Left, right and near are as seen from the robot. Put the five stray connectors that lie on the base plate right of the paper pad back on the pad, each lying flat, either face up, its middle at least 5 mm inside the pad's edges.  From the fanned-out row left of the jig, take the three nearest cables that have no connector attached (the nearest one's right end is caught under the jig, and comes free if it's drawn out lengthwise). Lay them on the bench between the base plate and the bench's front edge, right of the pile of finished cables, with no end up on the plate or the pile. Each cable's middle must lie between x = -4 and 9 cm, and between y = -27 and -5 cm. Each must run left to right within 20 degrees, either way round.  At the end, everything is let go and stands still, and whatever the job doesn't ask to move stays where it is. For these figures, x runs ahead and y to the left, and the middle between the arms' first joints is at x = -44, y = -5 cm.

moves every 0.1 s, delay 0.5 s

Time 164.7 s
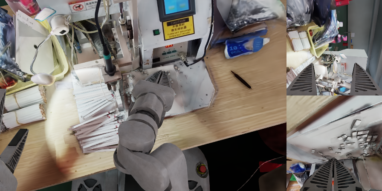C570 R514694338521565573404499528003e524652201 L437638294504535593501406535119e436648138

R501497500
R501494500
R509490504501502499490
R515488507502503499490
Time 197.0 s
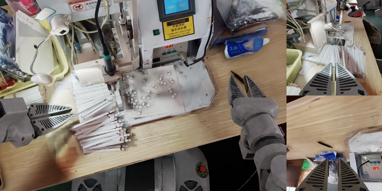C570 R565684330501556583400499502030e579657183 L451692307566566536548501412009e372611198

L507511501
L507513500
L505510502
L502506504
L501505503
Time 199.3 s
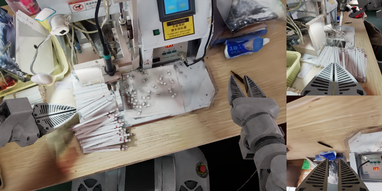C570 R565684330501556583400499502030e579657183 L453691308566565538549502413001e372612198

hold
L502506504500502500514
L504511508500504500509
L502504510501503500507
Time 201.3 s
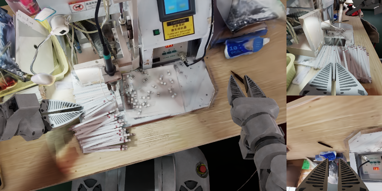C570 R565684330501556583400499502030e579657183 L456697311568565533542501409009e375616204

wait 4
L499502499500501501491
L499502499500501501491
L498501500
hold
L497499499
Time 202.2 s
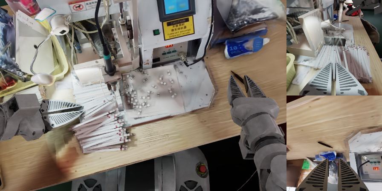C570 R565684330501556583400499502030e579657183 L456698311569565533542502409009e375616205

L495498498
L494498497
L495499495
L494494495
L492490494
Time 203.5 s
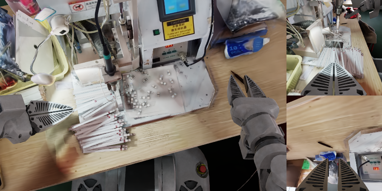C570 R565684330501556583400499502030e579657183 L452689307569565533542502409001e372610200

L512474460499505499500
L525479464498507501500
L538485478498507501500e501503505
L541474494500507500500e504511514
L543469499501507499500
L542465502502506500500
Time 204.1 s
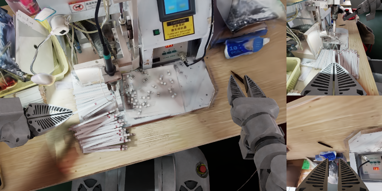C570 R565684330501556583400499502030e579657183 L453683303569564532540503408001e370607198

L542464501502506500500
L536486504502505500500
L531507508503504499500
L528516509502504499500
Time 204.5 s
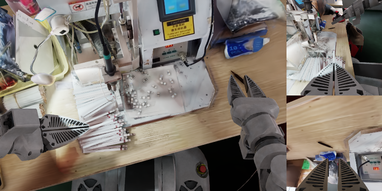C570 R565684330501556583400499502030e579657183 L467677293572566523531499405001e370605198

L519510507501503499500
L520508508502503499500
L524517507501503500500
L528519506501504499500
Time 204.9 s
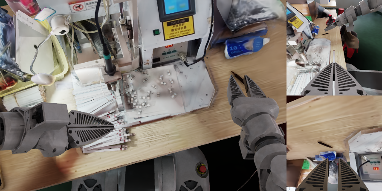C570 R565684330501556583400499502030e579657183 L482671292573566517523500403001e373608208

L520510507501503499500
L520511506
L524517507
L528520506
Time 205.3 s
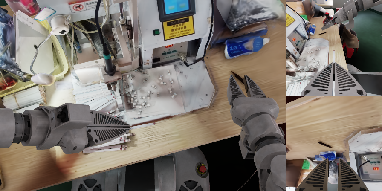C570 R565684330501556583400499502030e579657183 L491679293574566514519500402001e378614214

L521512506
L521513505
L524518506
L528521506
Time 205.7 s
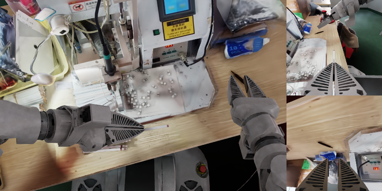C570 R565684330501556583400499502030e579657183 L500687294574566512516500401001e383620220

L521513506
L513505505
L508503504
L504502503
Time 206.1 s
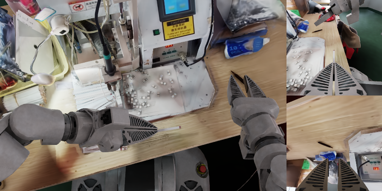C570 R565684330501556583400499502030e579657183 L509695295574566512516500401001e389626223

L502501503
L500500503501500500514
L500499502501500500510
L500499502501500500507
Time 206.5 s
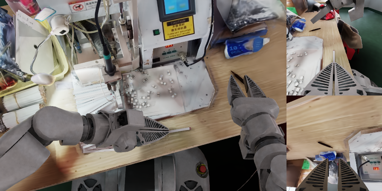C570 R565684330501556583400499502030e579657183 L516701296574566512516500401001e395630226

L500499502
hold
hold
L498495501
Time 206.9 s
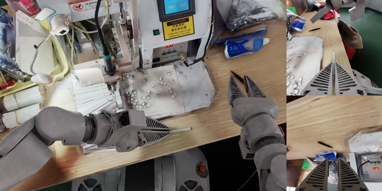C570 R565684330501556583400499502030e579657183 L517702296575566512516500401007e395630226

L496491500
L489477494
L483465487
L487479489
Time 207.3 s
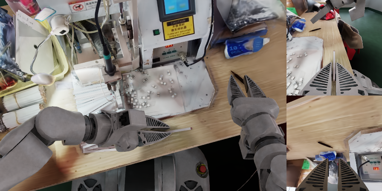C570 R565684330501556583400499502030e579657183 L517701297575565512515501401010e395630226

L495497493
L499502496
L500501497
L500501497
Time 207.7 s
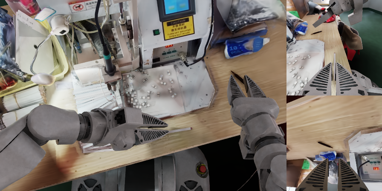C570 R565684330501556583400499502030e579657183 L514694296575565513516502401010e393628225

L500500497
hold
hold
hold
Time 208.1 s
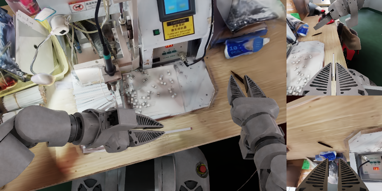C570 R565684330501556583400499502030e579657183 L511691295575565513516502401010e390626224

hold
L482489501500495500490
L465478502500490500490
L456479499500489501500
L456482496499489501500
L456483497499489501500
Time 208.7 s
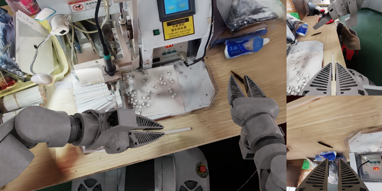C570 R565684330501556583400499502030e579657183 L511691294575565513516501401010e389626222

L457483496498489501500
L462501498498491501500
L467520501499492501500
L469524504499493501500
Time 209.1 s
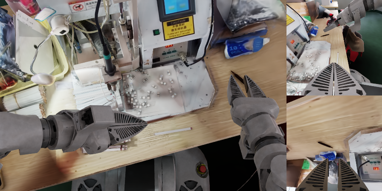C570 R565684330501556583400499502030e579657183 L498680296573564523529502404000e382622214

L478518503499495501500e496495487
L477516505500495500500
L472517507500493500500
L468522507499492500500
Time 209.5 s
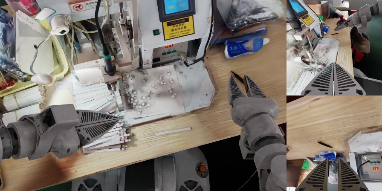C570 R565684330501556583400499502030e579657183 L482675297569565533542502409000e375617202

L478516504500495500500
L481514504
L481513505
L481511506
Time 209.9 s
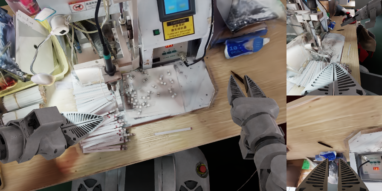C570 R565684330501556583400499502030e579657183 L472681299566565538549501413000e373616195

L484509505
L486507504
L489506503
L491504503
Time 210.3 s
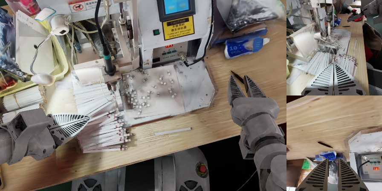C570 R565684330501556583400499502030e579657183 L463687301564565542554501416000e372616191

L493504503
L494504503
L495503502
L495502502
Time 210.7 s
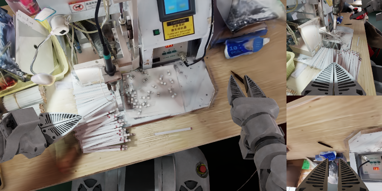C570 R565684330501556583400499502030e579657183 L457690303564565542554501416000e372616191

L494503502
L494503502
L496502502
L498502501
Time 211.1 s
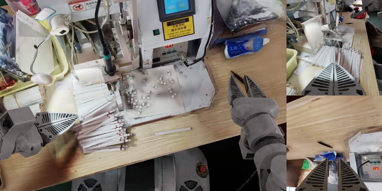C570 R565684330501556583400499502030e579657183 L455692303563565542554501416000e372615190

hold
hold
hold
hold
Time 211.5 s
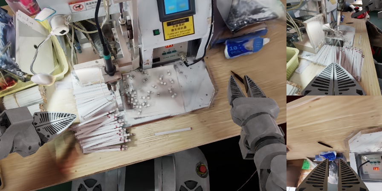C570 R565684330501556583400499502030e579657183 L453692304563565542554501416000e372615191

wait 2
L506503505
L513506509
L514503515
L513502516
L508499512
L503499508
L501502505
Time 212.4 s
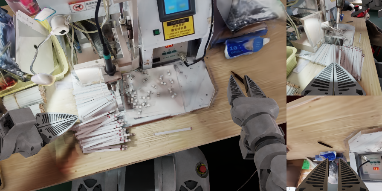C570 R565684330501556583400499502030e579657183 L455695304563565541554501416000e373616192

L500503503
L499501502
L499502501
L499502501
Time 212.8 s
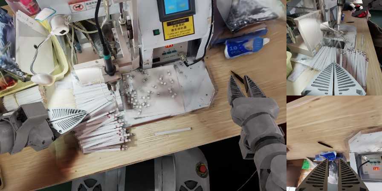C570 R565684330501556583400499502030e579657183 L460696308563565542554501416000e375619196

L500502500
hold
L499502500
L499502501
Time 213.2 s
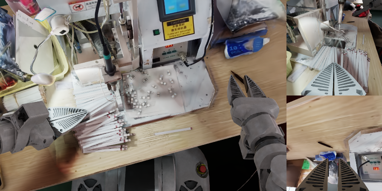C570 R565684330501556583400499502030e579657183 L460697309563565542554501416000e375620196

L498502502
L498502502
L497502503
L496502503
L495501504
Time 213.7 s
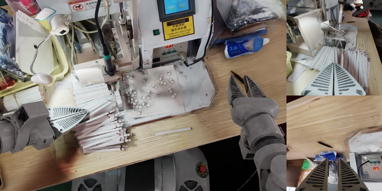C570 R565684330501556583400499502030e579657183 L460697309564565542554502416000e375620197

L495502504
L496499503
L497496501
L498495500
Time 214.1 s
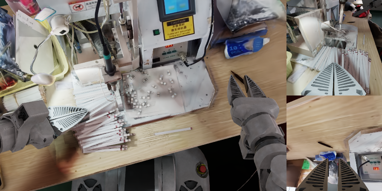C570 R565684330501556583400499502030e579657183 L460697309564564542554501416000e375620197

L499494500
L500495499499500500514
L499496499499500500512
L500495500500500500509
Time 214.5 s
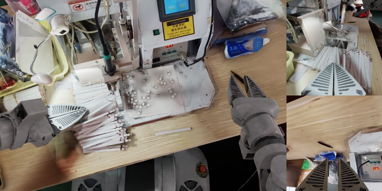C570 R565684330501556583400499502030e579657183 L459697310564565542554501416000e375620198

L501495501
L501497500
L501498500
L501498501
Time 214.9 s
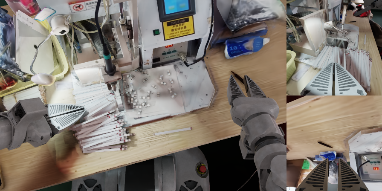C570 R565684330501556583400499502030e579657183 L458697310563566542555501416007e375619198

L501498501
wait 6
L500501501
L500503503
L500504504500501500500
L500504503
L500503502
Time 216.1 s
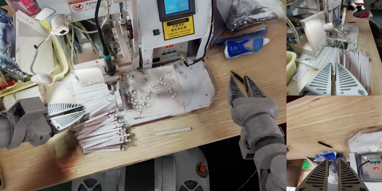C570 R565684330501556583400499502030e579657183 L458695310563566542555501416011e375619198

L500504500
L499504499
L500503499
L500503499
L500503499
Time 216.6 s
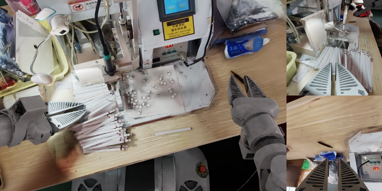C570 R565684330501556583400499502030e579657183 L458697311563566541554501416011e375620199

L500502499
hold
hold
hold
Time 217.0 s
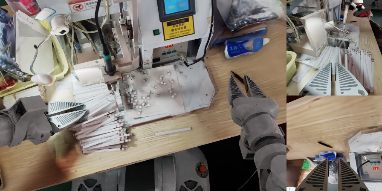C570 R565684330501556583400499502030e579657183 L458697312563565542554501416011e375620199

L500502499
L500501499500500500489
L500501499500500500489
hold
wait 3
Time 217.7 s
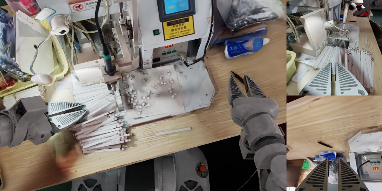C570 R565684330501556583400499502030e579657183 L458698311563565542554501416006e375620199

hold
L498499499
L496498498
L494498496
L495498495
L494494494
L493489493
L497482490
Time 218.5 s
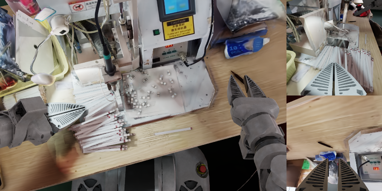C570 R565684330501556583400499502030e579657183 L458698311563565542554501416001e375620198

L502476486
L503486490
L502499494
hold
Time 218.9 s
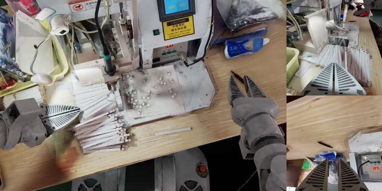C570 R565684330501556583400499502030e579657183 L454696310563565542554501416001e374618196

hold
hold
hold
hold
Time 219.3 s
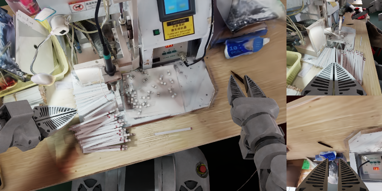C570 R565684330501556583400499502030e579657183 L454689306563565542554502416001e372614193

hold
L505487481500504500500
L511474461500508500500
L525478464499510500500
L536485476498510500500
L537477490500509500500
L536471496501509501500
L536470497502509501500
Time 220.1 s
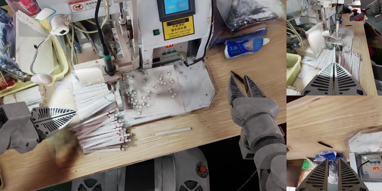C570 R565684330501556583400499502030e579657183 L455684303565565541551503414001e371612192

L535467499503510500500
L532489501502508499500
L528508506502506500500
L526517507501505500500
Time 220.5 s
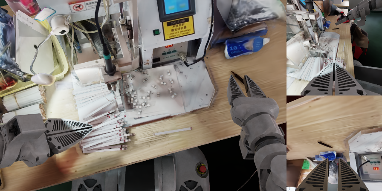C570 R565684330501556583400499502030e579657183 L469677292569566530539500408001e370608194

L518508508502504499500
L519509507502504499500
L523518505501505499500
L527519505501506499500
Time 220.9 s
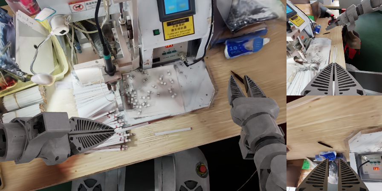C570 R565684330501556583400499502030e579657183 L483673289572566521528500404001e372609203

L519511506501504499500
L520510506
L524519505
L528522504
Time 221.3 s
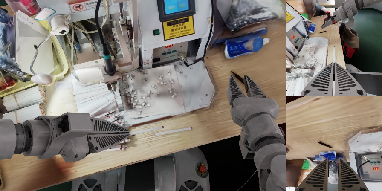C570 R565684330501556583400499502030e579657183 L491681290573566516521501402001e376615210

L520513505
L520513504
L523520505
L518513503
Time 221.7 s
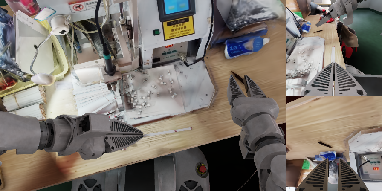C570 R565684330501556583400499502030e579657183 L499689290574566513517500401001e382621216

L511504504
L507504505
L504503503
L502501503
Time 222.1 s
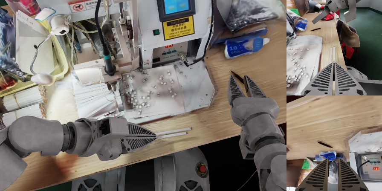C570 R565684330501556583400499502030e579657183 L508698291574566513517500401001e387626219

L501500503501500500514
L501500502501500500510
L500500502501500500507
hold
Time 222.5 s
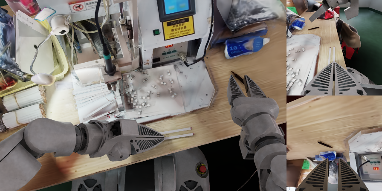C570 R565684330501556583400499502030e579657183 L512701291574565513517500401001e391629221

hold
hold
L498496500
L497491499
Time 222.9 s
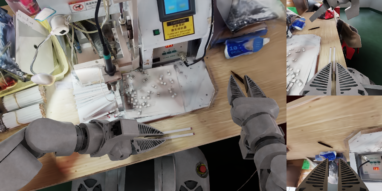C570 R565684330501556583400499502030e579657183 L512701292574565514517501401010e391630221

L489476493
L482465487
L487480489
L495497493
L499501496
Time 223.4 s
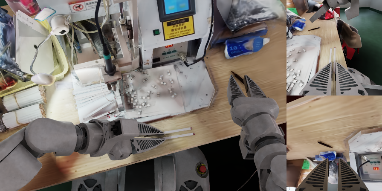C570 R565684330501556583400499502030e579657183 L512700292575565514517502401010e390629220

L499501497
L500501497
L500500497
L500500498
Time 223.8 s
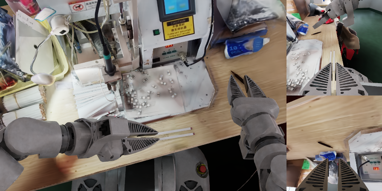C570 R565684330501556583400499502030e579657183 L508690290575565515517502402010e386625218

hold
hold
hold
L485490503500494500500
L471481506500489500500
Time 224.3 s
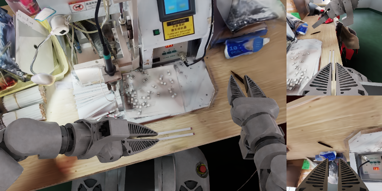C570 R565684330501556583400499502030e579657183 L508691289575565514517502401010e385625217

L465484504499487501500
L465486502499486501500
L465486502499486501500
L466487501498487501500
L469502504498489501500
L471517508499491500500
